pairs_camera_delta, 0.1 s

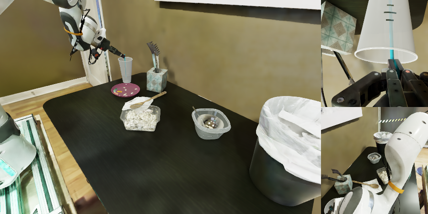R -257 -350 1074, 72 31 62, -46 -45 76, 5. Camera 519, 5 -83 -56

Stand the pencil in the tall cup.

position x=-3 y=+3 z=+2 rotation rx=+0.7 ry=-1.1 rz=+0.9 grip=-5
